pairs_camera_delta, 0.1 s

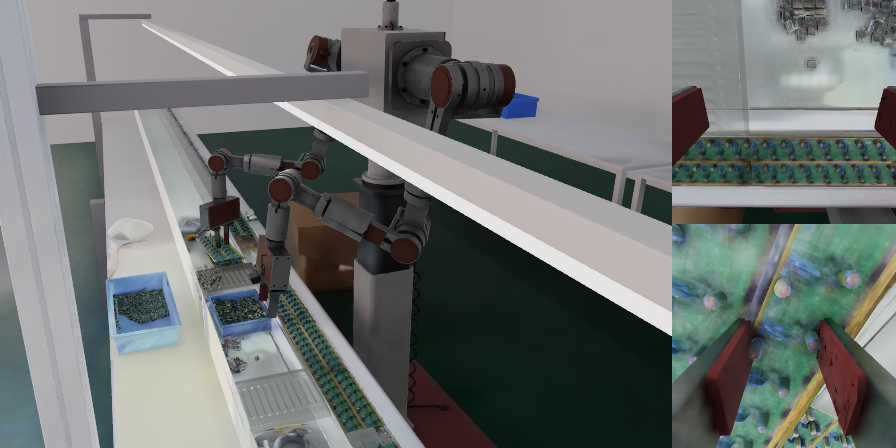R -412 67 2232, 0 94 34, 61 -27 74, 32. L -170 200 1531, -14 94 30, -34 -33 88, 84. Base. Camera 886, 0 -94 -34

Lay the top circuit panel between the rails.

R: position x=+1 y=-3 z=-1 rotation rx=+0.0 ry=+0.0 rz=-0.2 grip=-32 | L: position x=+0 y=+0 z=+0 rotation rx=+0.1 ry=+0.0 rz=+0.0
